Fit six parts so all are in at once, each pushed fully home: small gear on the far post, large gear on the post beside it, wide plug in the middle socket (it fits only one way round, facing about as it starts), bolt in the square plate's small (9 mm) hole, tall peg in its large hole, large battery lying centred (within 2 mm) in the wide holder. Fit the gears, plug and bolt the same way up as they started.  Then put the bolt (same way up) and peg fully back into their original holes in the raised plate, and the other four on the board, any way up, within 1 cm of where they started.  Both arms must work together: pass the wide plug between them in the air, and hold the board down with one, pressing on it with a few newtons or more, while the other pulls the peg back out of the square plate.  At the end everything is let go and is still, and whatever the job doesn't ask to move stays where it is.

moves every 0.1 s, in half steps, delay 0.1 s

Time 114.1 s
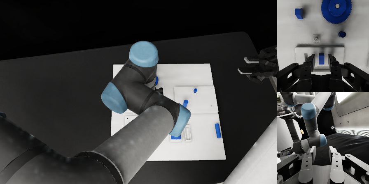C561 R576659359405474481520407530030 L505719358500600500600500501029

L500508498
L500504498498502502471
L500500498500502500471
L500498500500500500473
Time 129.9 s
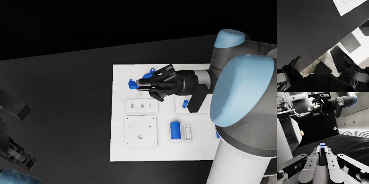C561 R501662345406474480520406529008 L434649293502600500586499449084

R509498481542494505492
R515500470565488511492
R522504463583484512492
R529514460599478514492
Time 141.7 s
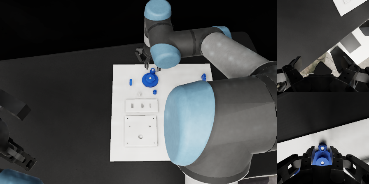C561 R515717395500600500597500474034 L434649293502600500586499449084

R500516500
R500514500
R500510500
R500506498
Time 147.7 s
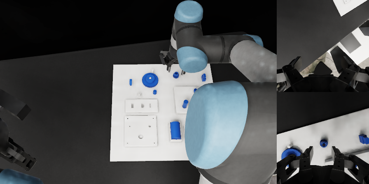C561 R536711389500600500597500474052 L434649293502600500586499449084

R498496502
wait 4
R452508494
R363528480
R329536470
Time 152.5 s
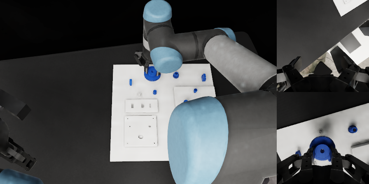C561 R514709386500600499597500474031 L434649293502600500586499449084

hold
R543504519
R641516554
R731528576
R717530562
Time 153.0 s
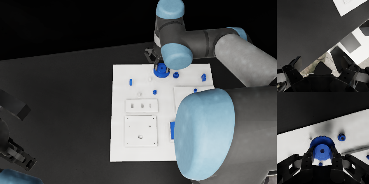C561 R535711394500600500597500474031 L434649293502600500586499449084

R617518527
R532510505
R500506500
R500506500
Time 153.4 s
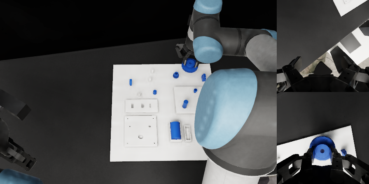C561 R550712397500600500597500474031 L434649293502600500586499449084

R500506500
R500506500
R500504500
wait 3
R500504500
R500506500
R498514500
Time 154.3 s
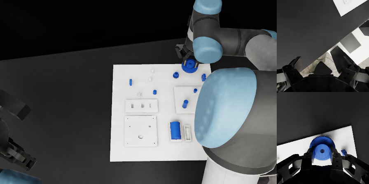C561 R550713397500600500597500474031 L434649293502600500586499449084

R498522498
R498528498
R501528496
R501522496
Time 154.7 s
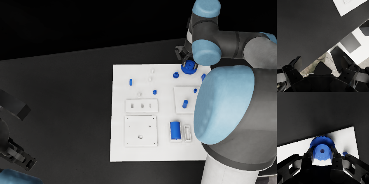C561 R550717398500600500597500474031 L434649293502600500586499449084

R499516496
R499510496
R501508496
R501504496500500500514
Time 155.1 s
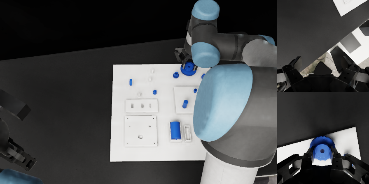C561 R550719398500600500597500474031 L434649293502600500586499449084

R501504496500500500514
R499498496498500500514
R498494498498500500509
R500482498
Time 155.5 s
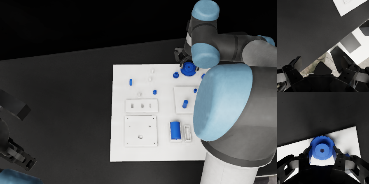C561 R550719397500600499597500474045 L434649293502600500586499449084

R500474500
R498450489502500500531
R493434479502500500531
R495446481502500500530
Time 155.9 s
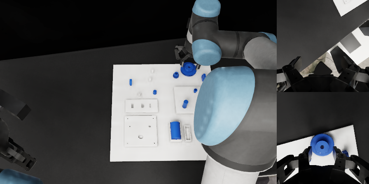C561 R550712395500600500597500474058 L434649293502600500586499449084

R495474491500500500518
R498496498500500500506
R498496498
hold
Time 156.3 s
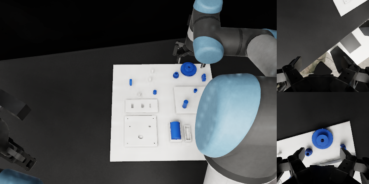C561 R549709394500600500597500474076 L434649293502600500586499449084

R500496500
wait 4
R499500496500502500500
R496500489500508500500
R489500478500516500500
R485498467500522500500
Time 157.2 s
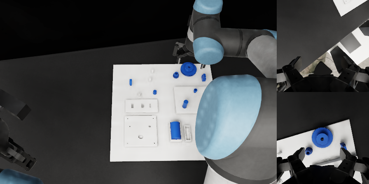C561 R549709393500600500595500470076 L434649293502600500586499449084

R481498454500530500500
R478500446500536500500
R476502437500542500500
R473502431500544500500
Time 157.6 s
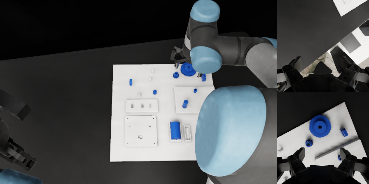C561 R545709383500600499587500450076 L434649293502600500586499449084

R472502422502548500500
R471504416502552500500
R472506412500554500500
R474508411500554500500
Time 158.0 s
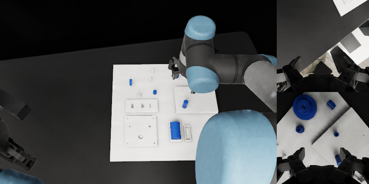C561 R540710368500600500566500425076 L434649293502600500586499449084

R476508411500552500500
R478510411502552500500
R480510414500550500500
R481512416500548500500
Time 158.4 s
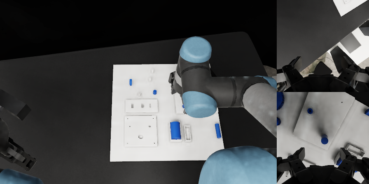C561 R536711351500600500537500407076 L434649293502600500586499449084

R484510422500544500500
R487510431500540500500
R490510440500534500500
R492510450500528500500
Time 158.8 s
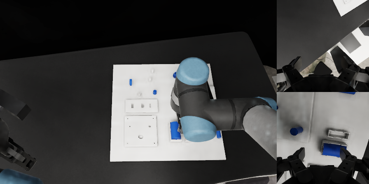C561 R534713338500600499511499401076 L434649293502600500586499449084

R494508463500522500500
R495504479500514500500
R497502491
hold
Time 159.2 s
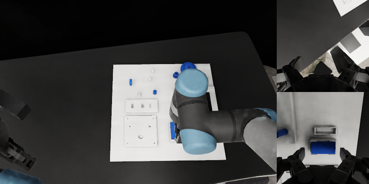C561 R533714333500600499501499400076 L434649293502600500586499449084

hold
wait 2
R500508498500498500500
R500516498
R500518498
